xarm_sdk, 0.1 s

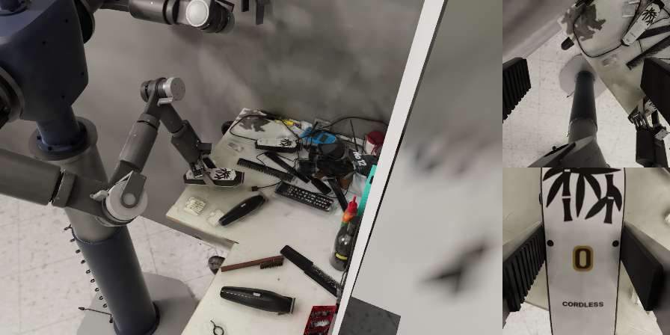R 413 60 59, 40 7 -91, 17 -99 0, 49. L 459 387 404, -1 -1 -100, 67 -74 0, 75. Camera 732 -804 1057, -16 67 -72, 97 23 0
right.set_servo_cartesian([412.8, 60.2, 59.3, -179.9, -24.0, 9.8])
right.set_gripper_position(558)
left.set_servo_cartesian([458.8, 387.2, 404.3, 180.0, 1.2, 42.3])
left.set_gripper_position(849)

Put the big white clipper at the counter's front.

right.set_servo_cartesian([413.0, 60.1, 50.8, -179.8, -24.2, 9.5])
right.set_gripper_position(445)
left.set_servo_cartesian([458.8, 387.2, 404.3, 180.1, 1.1, 42.3])
